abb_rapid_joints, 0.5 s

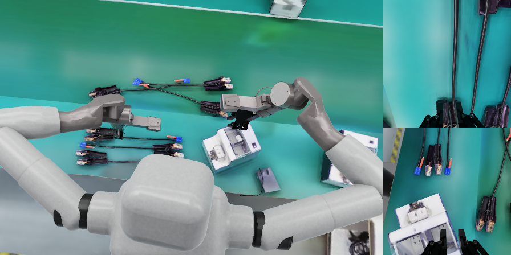R joints 103 68 -103 -113 40 28 66, 340 -150 217, -6 50 -86, 99 12 1, 17. L joints -101 55 126 -122 -29 65 -43, 312 251 56, 2 15 -99, -100 -7 -3, 17. Camera -16 -40 1217, 31 2 -95, 10 -99 1
T_ROB_R: MoveAbsJ [102.8,68.3,-102.8,-113.3,40.4,28.1,66.0], vmax, fine, tool0;
T_ROB_R: g_MoveTo 17.4;
T_ROB_L: MoveAbsJ [-100.8,54.9,125.7,-122.0,-29.5,64.5,-43.1], vmax, fine, tool0;
T_ROB_L: g_MoveTo 17.4;

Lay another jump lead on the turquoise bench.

T_ROB_R: g_MoveTo 17.7;
T_ROB_L: MoveAbsJ [-100.5,46.0,119.8,-112.3,-37.8,61.6,-43.5], vmax, fine, tool0;
T_ROB_L: g_MoveTo 17.6;
